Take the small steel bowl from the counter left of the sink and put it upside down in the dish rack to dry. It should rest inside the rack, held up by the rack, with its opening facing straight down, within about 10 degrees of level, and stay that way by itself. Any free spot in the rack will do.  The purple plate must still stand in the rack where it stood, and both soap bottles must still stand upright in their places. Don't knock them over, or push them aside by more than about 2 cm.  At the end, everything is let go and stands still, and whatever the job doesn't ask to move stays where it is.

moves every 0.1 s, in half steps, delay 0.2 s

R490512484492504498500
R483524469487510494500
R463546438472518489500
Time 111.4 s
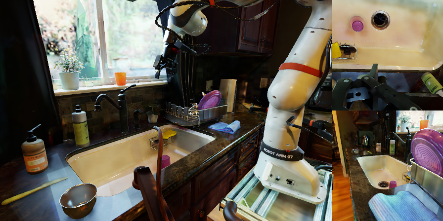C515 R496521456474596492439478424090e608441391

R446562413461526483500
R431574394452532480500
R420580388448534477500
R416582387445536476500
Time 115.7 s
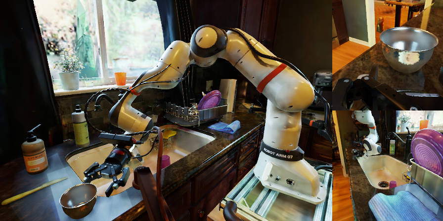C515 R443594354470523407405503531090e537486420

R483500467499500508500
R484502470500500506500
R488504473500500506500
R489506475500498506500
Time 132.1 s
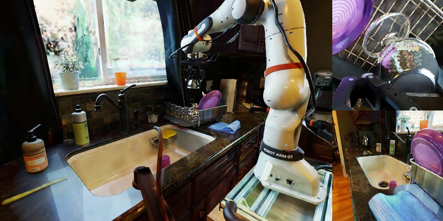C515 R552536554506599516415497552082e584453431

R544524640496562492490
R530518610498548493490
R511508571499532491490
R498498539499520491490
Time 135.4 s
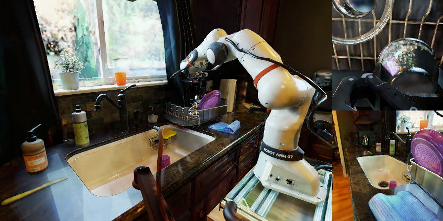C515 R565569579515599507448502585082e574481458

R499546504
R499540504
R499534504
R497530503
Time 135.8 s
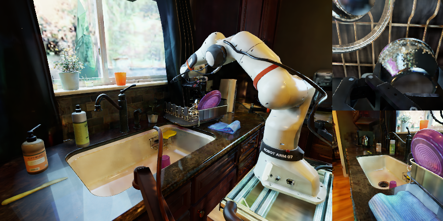C515 R565576579515599507448502585082e573483459

R497524503
R497522503
R497524503
R497526503
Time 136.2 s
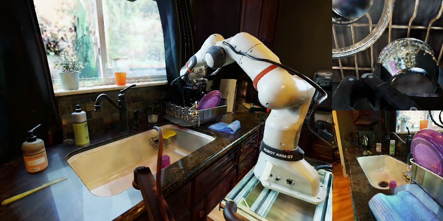C515 R565578579515599507448502585082e572485460

R497524503
R497520503
R497514503
R497510503
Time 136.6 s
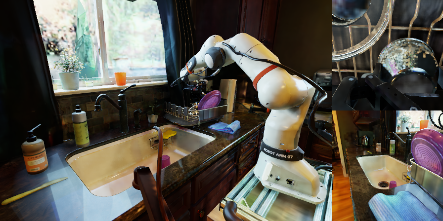C515 R566581579515599507448502585082e572485460

R497508503
R496508499
R497506497
R499504497
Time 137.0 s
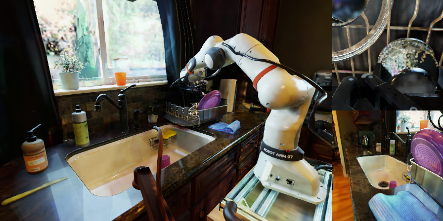C515 R565582580515598508448501585082e572486460

hold
hold
R499496497
R499496497
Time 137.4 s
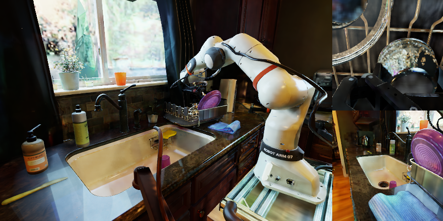C515 R565582580515598509448500585082e571486460

R499496497
R499496497
R499496497
hold
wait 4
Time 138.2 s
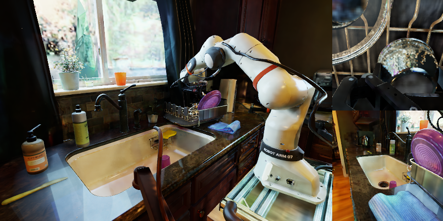C515 R565582580515598509448500585082e572485460

hold
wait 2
R502500501500500500514
R502500501500500500508
R502500501500500500508
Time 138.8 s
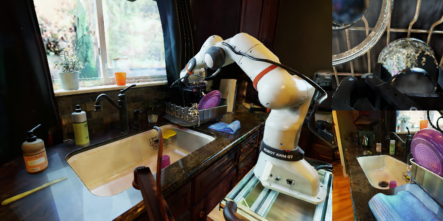C515 R565582580515599509447500585082e572485459

hold
hold
hold
hold
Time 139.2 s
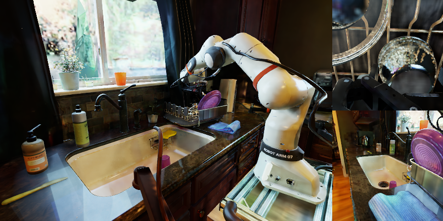C515 R565582580515599509448500585090e572484459

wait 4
R499480502
R499462502
R498434499
R499414497
R498382493
R498358493
R496344492498500493500
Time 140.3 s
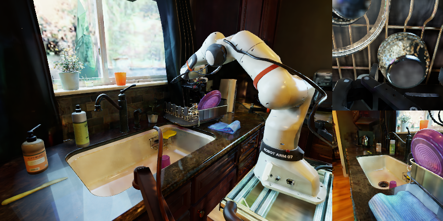C515 R564572580512599510447498585090e573481457

R496342492498500493500
R498372493499500491500
R501402496499500489500
R507448498500500487500
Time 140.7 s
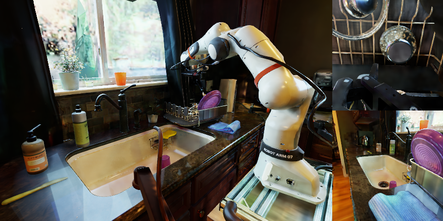C515 R562549579510599509447497585090e575476455

R508478501500500487500
R510496501500500487500
R510500501500500487500
R510500501500500487500
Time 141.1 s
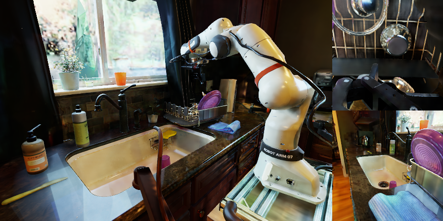C515 R562542578510599509447497585090e576474454

R510500501499500489500
R506502502499502489500
R504502506500502494500
R502502507
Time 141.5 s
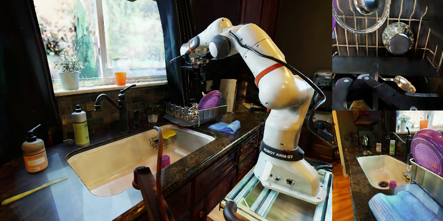C515 R563542578513599509447499585090e575474454

R500500506
R501500504
hold
hold
